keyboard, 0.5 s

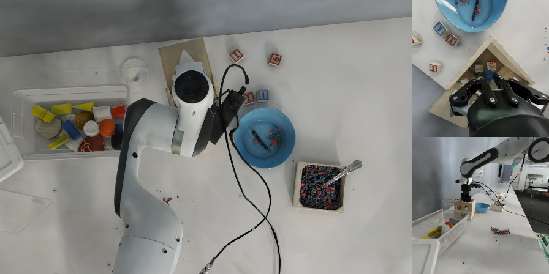R -28 1196 156, 1 100 0, -55 0 -83, 28. Camera 1301, 0 100 7, 100 0 0

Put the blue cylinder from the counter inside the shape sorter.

> f14 s1 x28
